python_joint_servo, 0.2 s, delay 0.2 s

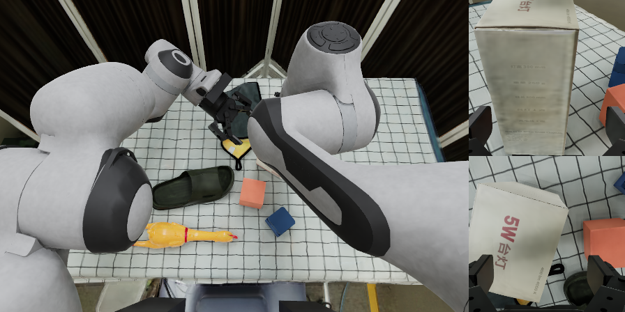R joints 5 -5 9 -132 1 129 75, 491 -121 238, 4 1 -100, -96 27 -3, 70. L joints -10 41 2 -90 -56 92 91, 556 -34 147, -46 -76 -46, -86 51 2, 85. Camera 200 -1 824, 38 1 -93, 2 -100 0
right.servo_j([0.095, -0.087, 0.160, -2.307, 0.012, 2.260, 1.313])
right.gripper.move(0.070)
left.servo_j([-0.168, 0.722, 0.035, -1.579, -0.976, 1.608, 1.590])
left.gripper.move(0.085)

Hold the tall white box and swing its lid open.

right.servo_j([0.097, -0.083, 0.160, -2.301, 0.012, 2.262, 1.312])
left.servo_j([-0.159, 0.829, 0.003, -1.439, -0.992, 1.571, 1.564])
